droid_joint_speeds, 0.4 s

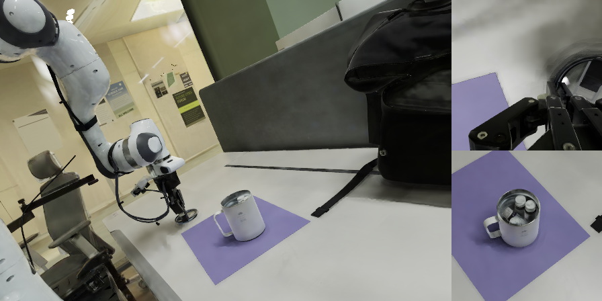R joints 2 31 18 -136 -29 163 74, 434 201 21, -2 -1 -100, 48 88 -1, 9. Camera 174 -697 364, 48 85 -20, 76 -52 -38

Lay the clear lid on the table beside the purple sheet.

[0.00, -0.01, 0.00, -0.01, 0.01, 0.00, 0.00, 1.00]
